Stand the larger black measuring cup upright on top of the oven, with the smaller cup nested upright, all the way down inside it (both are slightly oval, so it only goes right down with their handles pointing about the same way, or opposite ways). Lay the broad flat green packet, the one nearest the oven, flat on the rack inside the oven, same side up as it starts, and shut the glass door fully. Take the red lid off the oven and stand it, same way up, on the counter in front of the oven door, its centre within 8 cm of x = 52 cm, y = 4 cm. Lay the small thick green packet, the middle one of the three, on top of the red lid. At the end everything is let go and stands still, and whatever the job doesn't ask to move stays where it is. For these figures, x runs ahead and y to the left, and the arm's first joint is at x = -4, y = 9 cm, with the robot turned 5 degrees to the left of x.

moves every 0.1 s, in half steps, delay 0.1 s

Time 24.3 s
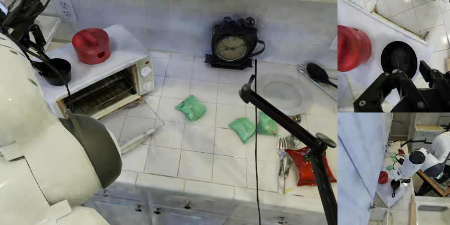C554 R411640391529595513459525412036e458587283

R576512438500510518500
R581518443500510518511
R585524451500508518511
R596530458500506518509
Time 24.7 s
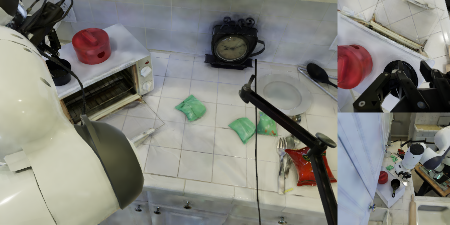C554 R422640386525596512455523414041e467579275

R581528463500506518500
R582530473500504518510
R582534481500502518510
R587538489500502518511
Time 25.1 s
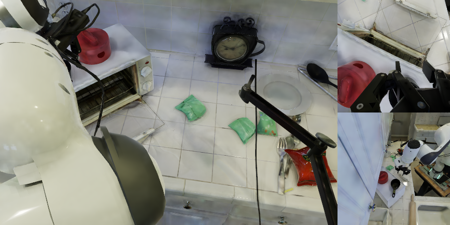C554 R434643385521597512453521414050e473575269

R573534488500502516500
R574534492500502516511
R572536496500502518511
R579538502500502518509
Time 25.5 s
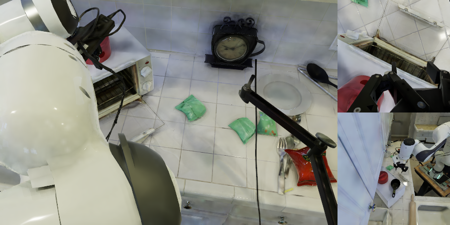C554 R446647386518598511453518414063e476573267

R566532499500502518500
R568536501502504518508
R568540501502506520508
R575544504504508522506
